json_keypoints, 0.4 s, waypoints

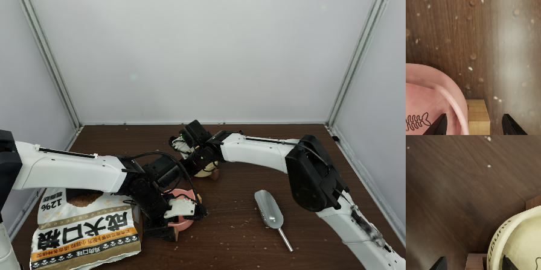R 423 71 48, 41 43 -80, 73 -69 0, 55. L 200 92 45, -3 -35 -94, -100 7 1, 55. Camera -161 9 669, 78 0 -63, -1 -100 0
{"right": {"points": [373.9, 19.0, 144.4, 395.9, 96.8, 48.1, 450.0, 45.6, 47.9]}, "left": {"points": [203.8, 133.9, 157.6, 162.5, 94.6, 45.5, 237.5, 89.3, 44.9]}}

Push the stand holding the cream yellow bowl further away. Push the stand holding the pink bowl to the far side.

{"right": {"points": [374.7, 18.7, 144.7, 411.7, 82.0, 48.4, 435.1, 59.8, 48.1]}, "left": {"points": [204.6, 133.5, 158.6, 184.7, 92.9, 46.2, 217.1, 90.5, 46.1]}}
